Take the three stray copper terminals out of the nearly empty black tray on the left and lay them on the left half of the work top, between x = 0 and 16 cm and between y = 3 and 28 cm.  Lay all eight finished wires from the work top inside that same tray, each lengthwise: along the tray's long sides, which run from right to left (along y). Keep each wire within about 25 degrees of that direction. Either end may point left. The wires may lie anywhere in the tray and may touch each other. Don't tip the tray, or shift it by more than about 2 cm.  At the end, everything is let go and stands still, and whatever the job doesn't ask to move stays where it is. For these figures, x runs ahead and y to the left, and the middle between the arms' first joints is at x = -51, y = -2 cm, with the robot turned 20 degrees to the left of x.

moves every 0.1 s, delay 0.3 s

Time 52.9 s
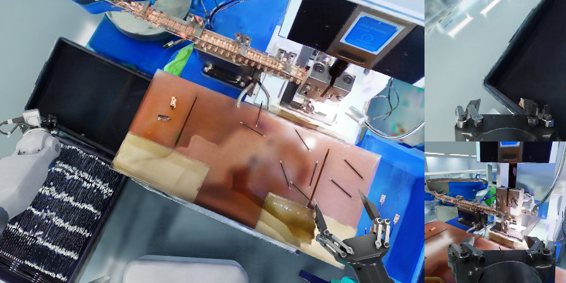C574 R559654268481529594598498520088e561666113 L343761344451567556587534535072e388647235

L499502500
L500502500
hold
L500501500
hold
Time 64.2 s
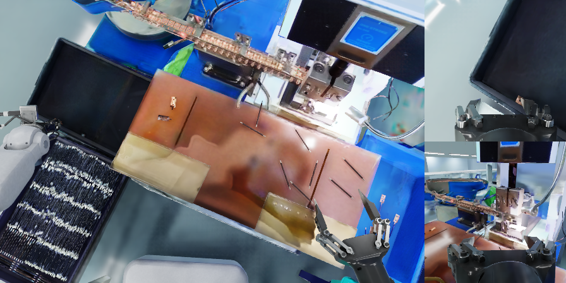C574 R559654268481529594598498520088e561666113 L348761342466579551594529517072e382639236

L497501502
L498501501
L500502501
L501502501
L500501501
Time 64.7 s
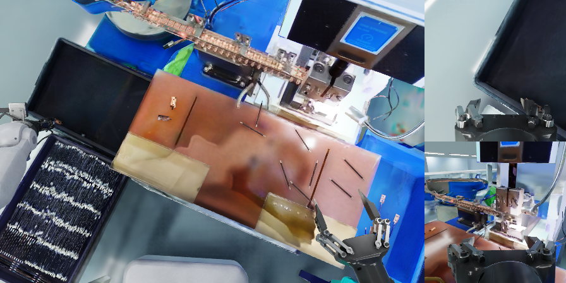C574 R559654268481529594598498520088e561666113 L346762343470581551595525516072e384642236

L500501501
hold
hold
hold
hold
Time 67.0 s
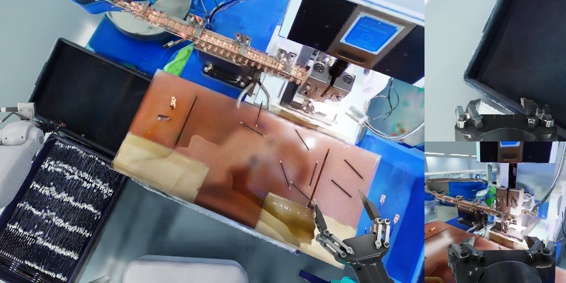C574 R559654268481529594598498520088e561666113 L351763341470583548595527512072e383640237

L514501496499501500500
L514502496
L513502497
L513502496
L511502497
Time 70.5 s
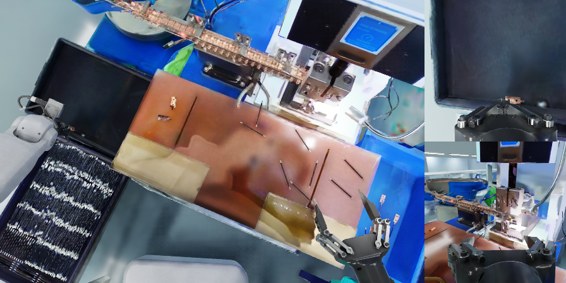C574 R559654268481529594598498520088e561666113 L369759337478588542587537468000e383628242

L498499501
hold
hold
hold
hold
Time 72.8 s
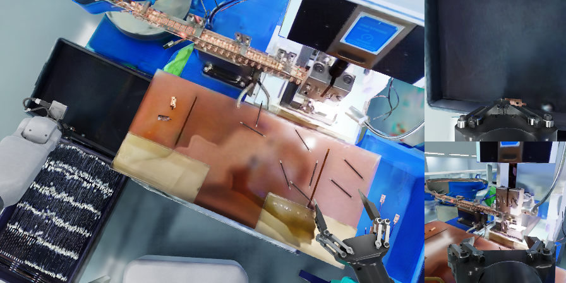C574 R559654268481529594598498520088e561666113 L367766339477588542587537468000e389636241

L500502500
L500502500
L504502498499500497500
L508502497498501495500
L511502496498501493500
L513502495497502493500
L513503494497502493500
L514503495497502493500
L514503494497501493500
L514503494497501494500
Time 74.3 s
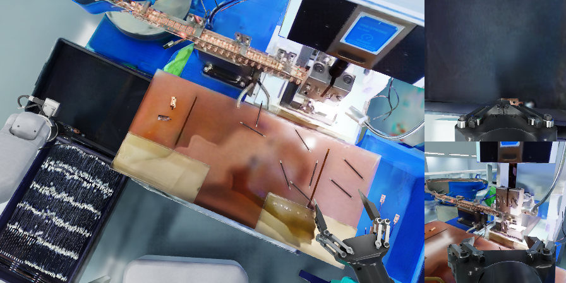C574 R559654268481529594598498520088e561666113 L374766335494593536590520462000e387635241

L515503494498501496500
L516503493
L516503494
L515503494
L512503495
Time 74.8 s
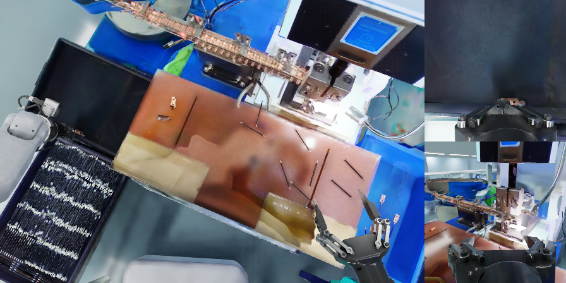C574 R559654268481529594598498520088e561666113 L377766334498594534591516461000e387634241

L510503496
L508503497e503498503
L508503497
L507503497
L508503497
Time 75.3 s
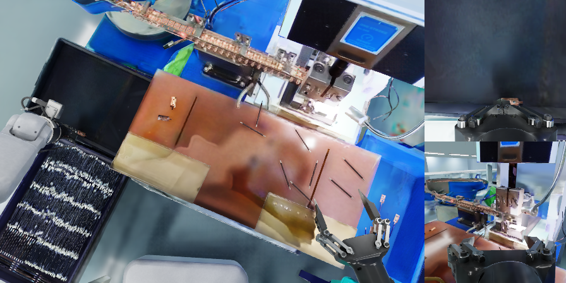C574 R559654268481529594598498520088e561666113 L379766333499594534591515461000e386632241

L508503497
L507503497
L504497498
L500491499
L504490497498501496540
L507491495496501494540
L508496494496502494540
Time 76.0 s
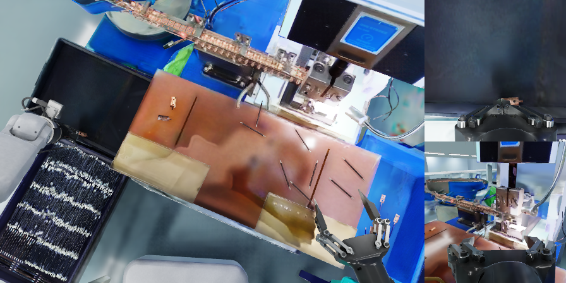C574 R559654268481529594598498520088e561666113 L382765332501595532591513460000e386631242

L505498497498501495523
L501500498499500498510
L500502497499500499500
hold
L498500500
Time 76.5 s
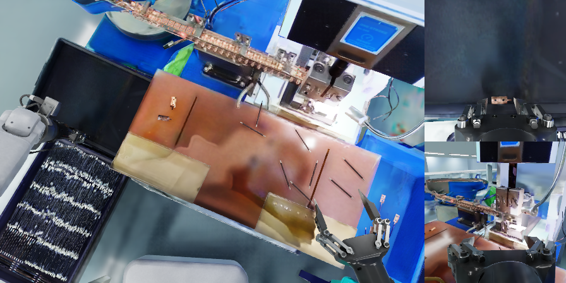C574 R559654268481529594598498520088e561666113 L386763329510596527590502457049e385630242

L497500500
L497500500
L497500500
L497500500
L498500500
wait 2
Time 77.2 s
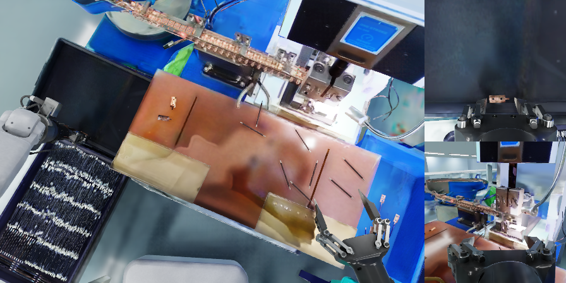C574 R559654268481529594598498520088e561666113 L386763328511596526590501457049e386630242

hold
L499501499
L499503498498500501500
L500504499
L501504501
L500504500
L499504500
L500503500
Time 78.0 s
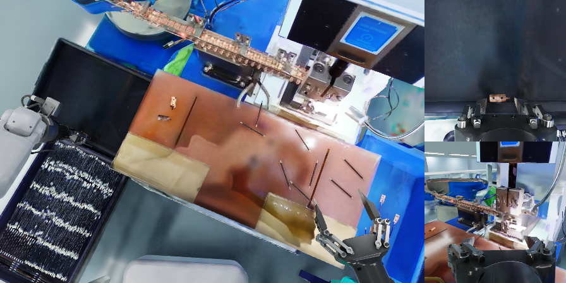C574 R559654268481529594598498520088e561666113 L386764328510596525590501457049e387632242

hold
hold
hold
hold
hold
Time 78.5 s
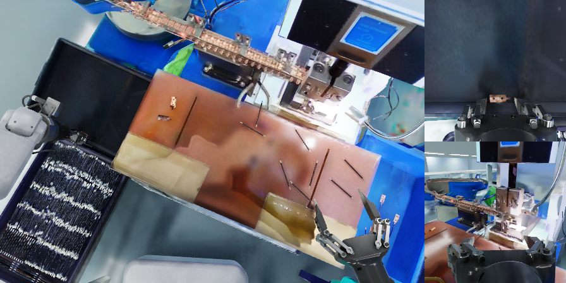C574 R559654268481529594598498520088e561666113 L386765328510596524590501457049e388633242

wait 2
L500502500500500500495
L500502500500500500495
L500502500500501500492
L501502499500501500492
L502502499500500500492
L503502498500500500492
L503501498500500500492
L502500498500500500492
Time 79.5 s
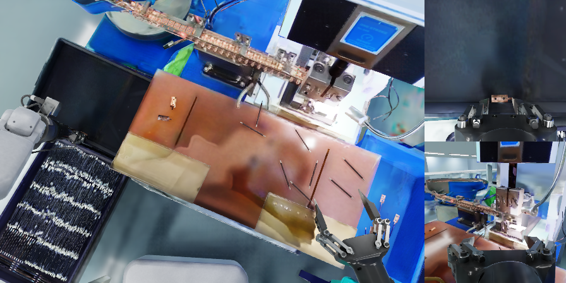C574 R559654268481529594598498520088e561666113 L385765329510596525590502457040e388633242

L501500498500500500495
L502500499499500499495e502504500
L501500499499500499506e503505500
hold
hold
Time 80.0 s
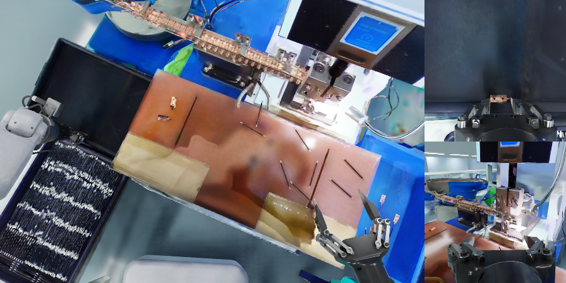C574 R559654268481529594598498520088e561666113 L386765328510596525590502457036e387632242

hold
L500489501
L500478501
Re513486494 L503460504
Re517481492 L506448506
R499503499 L513437508501499499500
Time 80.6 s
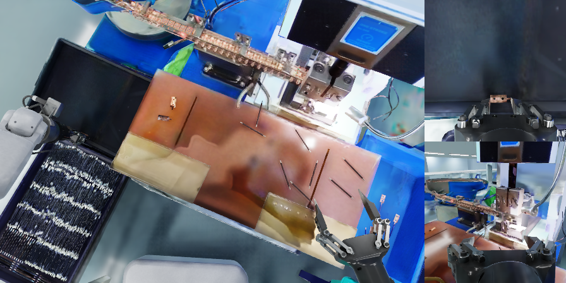C574 R559654268481529594598498520088e562666113 L386763328510597524590502457036e386629242

L516433507502497499500
Re515483494 L521431508503496498500
Re519478492 L524432508502496498500
R500502499 L526432508502496498500e497451494
L526431510503496498500e510443498
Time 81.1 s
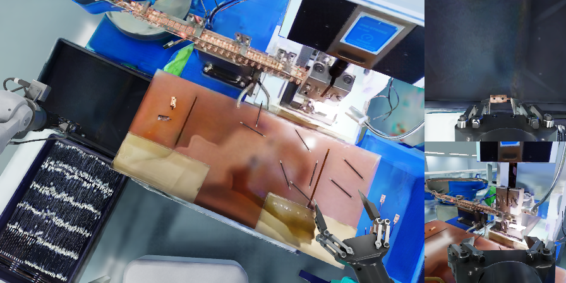C574 R559654268481528594598498520088e566661111 L390734330508596526592503462036e376604241

Re515481495 L522433508502497500500
Re518478494 L521434507502497501500
L527437505502496501500
L533440503502496501500e536444495
L544450498502497501500
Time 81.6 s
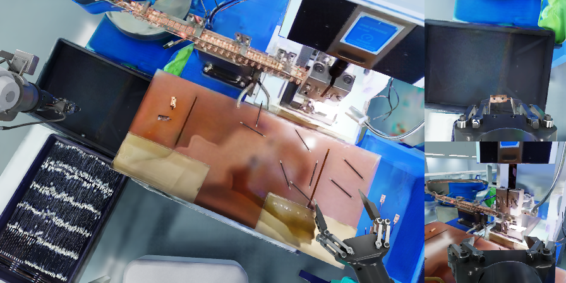C574 R559654268481529594598498520088e570655109 L403702333509595529595501470036e379580238

Re514481497 L549457495503497501500
Re515480497 L559471489502497500500
R499502500 L566480487502497499500
R507506505497497499460 L569490484502497499500
R514512510494494497460 L567496483502497500500
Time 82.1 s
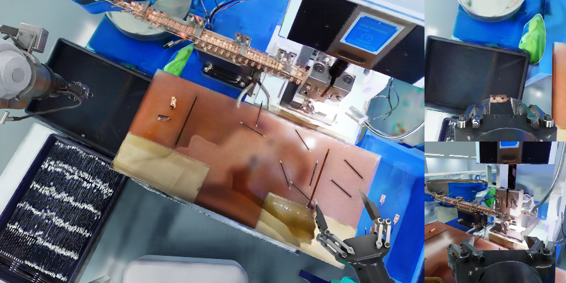C574 R559654268481529594598498520088e575651108 L422681331505594533598502479036e391561236

R529522517490490494460e549462529 L567499482501497500500e476540516
R535529521487487493460e557450540 L573502480501497497500e469563523
R544539525483486491472 L576507480500499495500
R546544526482484491485 L576511480499502496500
R543546526482484491500 L564518485e523540522
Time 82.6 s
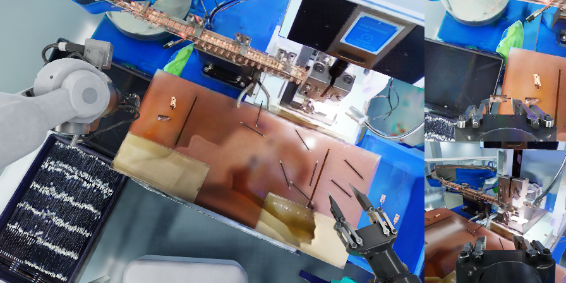C574 R565660272471540587594496533040e587641117 L452677322499593537599506487036e396564239

R540547524483486491500 L556525489e525541520
R527541518488490493500 L539529493
R520536512491493494500 L527528496
R509529505495496497500 L512520502e502534506
R506520505 L506515502e496537504
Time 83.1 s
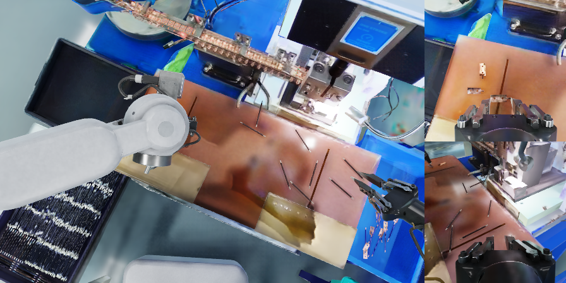C574 R583681282457567560580498560019e609613147 L482686313502593536599503487036e401586249

R502513502 L505508501500499497514
R499505502 L502501502500499498514
R498501503 L501497503500500499511
R498501503 L501498502
R498501503 L501498503
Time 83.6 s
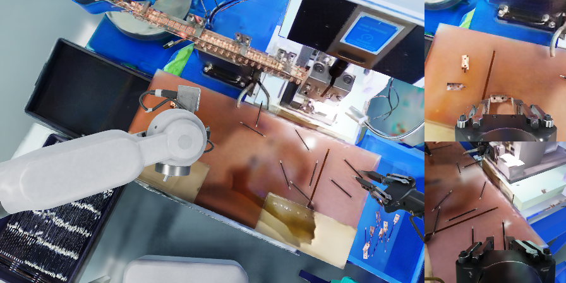C574 R587691284457573553577499564019e611602161 L487695312503593536599502487043e404598252

R498501503 L501498503
R498501502 L500498503
L500499502
hold
hold
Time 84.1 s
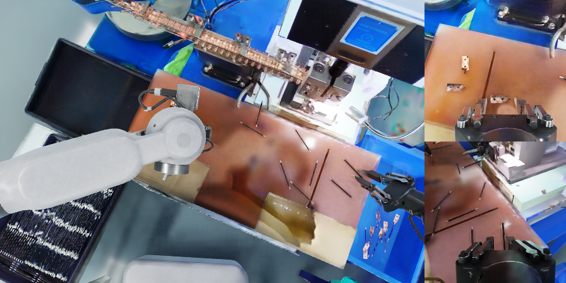C574 R587691284457572554577499564019e611601161 L487694312503593536599501487049e404598252

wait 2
R503502500
R505503501
R505504500
R505504499
R506504499
R505504500
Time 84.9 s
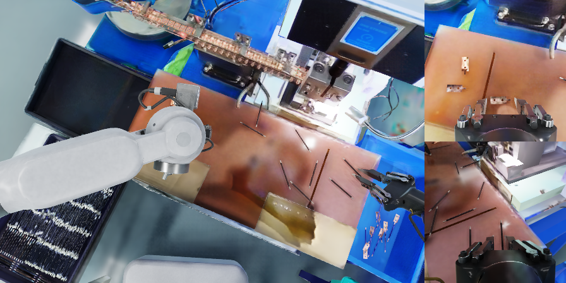C574 R588692285457572554577499564019e611601162 L487694312504593536599501487049e404598252

R503504500
R501505499
R501506499
R501506499
R501505499
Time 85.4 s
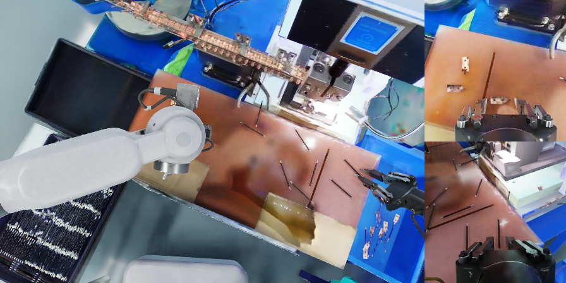C574 R589693285456572554577499564019e611600164 L487694312504593536599501487049e404598252

R501506499
R501508498
R502510497
R500500500500500500500
R500500500
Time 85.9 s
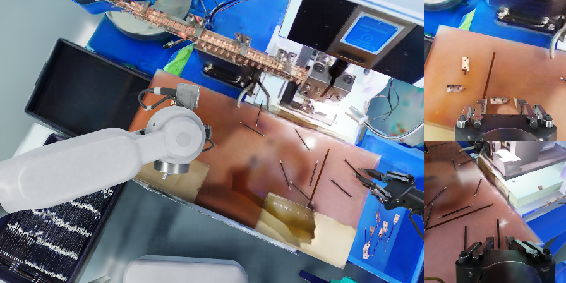C574 R589694286456571555577498564019e611599166 L487694312504593536599501487049e404598252

hold
hold
hold
R500503499499500500481
R500505499498501500481
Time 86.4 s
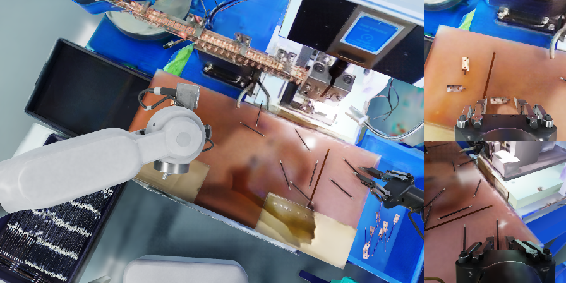C574 R589694287456571555577498564019e611598167 L487694312504593536599501487049e404598252

R501504499498501500490
R501503499
R501503498
R501503498
R502503498
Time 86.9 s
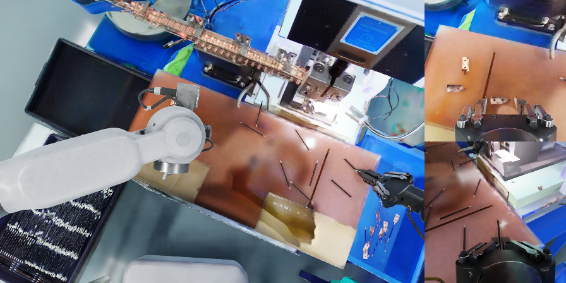C574 R588695287456572554577499564003e611598167 L487694312504593536599501487049e403598252

R502503498
R501503498
R501503498
R499492496 L496496497
R496482495 L492493495
R476469499502500502498 L490489493501498497500e477511494
R458461504505501503498 L490488491503497494500e469517491
R440467506507501504498 L490490489503496490473
R431475506507501505498 L490490488504496488473
R425483505506501505498 L489489490505495487481
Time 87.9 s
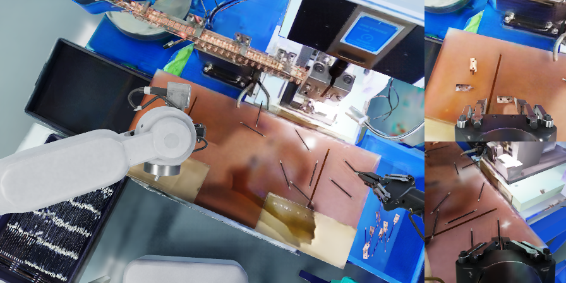C574 R585689285457573554578500562004e611602161 L483690312505592538599499489049e397599250

R425487506507501505498 L489490489505495487495e460521478
R424493504506500505498 L490490490504496487500e462524476
R426496502505501505498 L491490490504495486500
R426496502504501504498 L490488493505495487500
R426497501504500504498 L490489493504495487500
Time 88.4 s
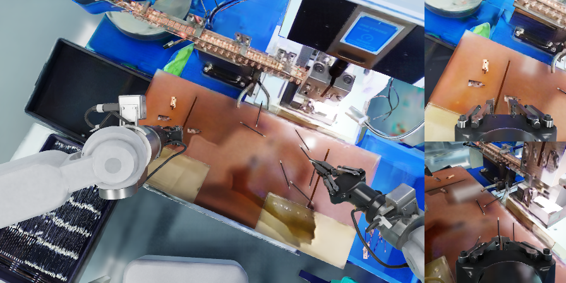C574 R553680291456562564582498557004e611602161 L477684310521586547598478497023e377605242

R426496502505500505498 L489489495504495487500
R427496502505501505498 L488488496505495487500
R427495503505501505498 L489488497505495487500e477514472
R426494504505501505498 L489489497505495487500e479514473
R428493508505502505498 L490489499504495487500
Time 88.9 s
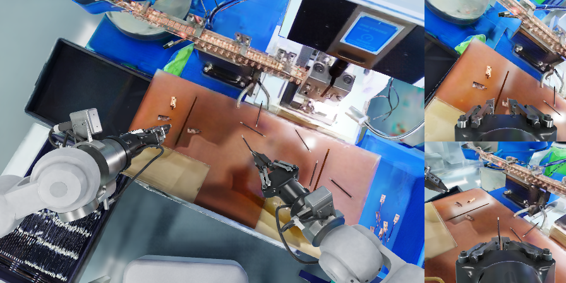C574 R515678296455552573585499553004e604591190 L471675310537573558588453504023e360611228

R429491512505502505498 L490489500504494487500
R436488519503500503498 L490489505505494487500
R445486524 L491492506504495488500
R461483528 L495497511503496490500
R471485526 L500501515503496491500
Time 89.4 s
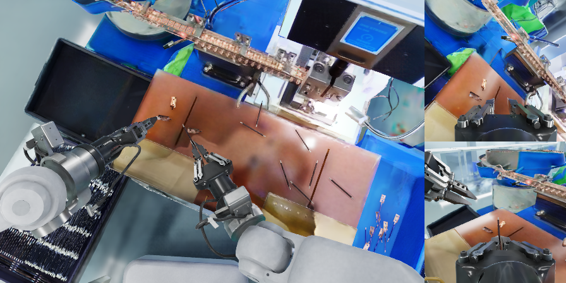C574 R483676301455544578587500550004e589591218 L466668312545559567575434507023e351616218

R483489521 L504507516501497495500
R488490515 L507510514
R495494508 L507507510
R497495503 L505507506
R498496501 L504506502
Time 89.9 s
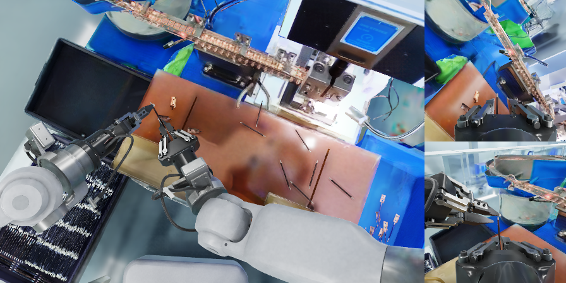C574 R468671312454543578586500550004e577592230 L465667319549548573564424508023e350619215

R498496501 L503505499
R498496500 L502504498
R498496501 L502504498
R498497501 L502504498
R499498500 L502504498
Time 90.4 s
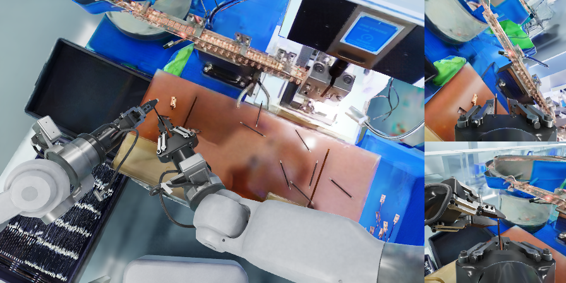C574 R467671314454543578586500550004e576592231 L466668322548548573564424508023e352620217

L501502498
hold
hold
hold
L499503499500501500478
